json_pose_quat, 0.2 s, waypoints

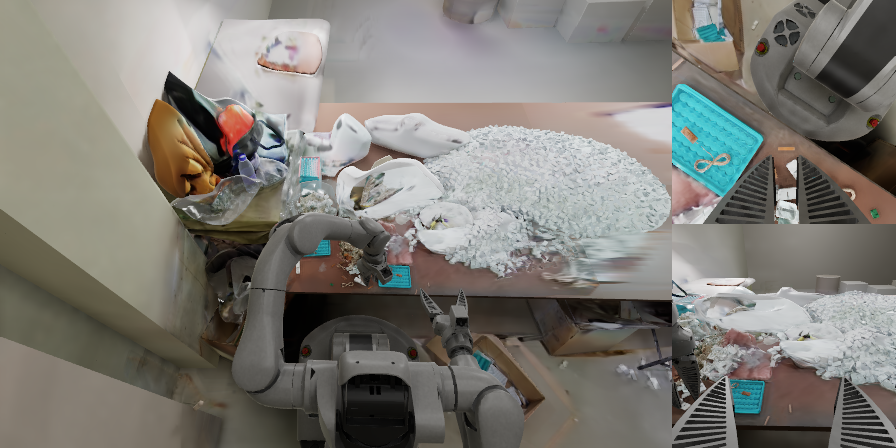R 349 -260 198, 92 0 -39, 0 -100 -1, 119. L 461 -36 44, 0 0 -100, -54 84 0, 25. Camera -131 50 1296, 57 3 -82, 2 -100 -3
{"right": {"position": [0.349, -0.260, 0.198], "rotation": [0.001, -0.833, 0.003, -0.554], "gripper": 0.119}, "left": {"position": [0.461, -0.036, 0.044], "rotation": [0.002, 0.281, -0.960, 0.000], "gripper": 0.025}}

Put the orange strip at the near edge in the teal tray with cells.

{"left": {"position": [0.462, -0.034, 0.043], "rotation": [0.001, 0.281, -0.960, -0.002], "gripper": 0.026}}
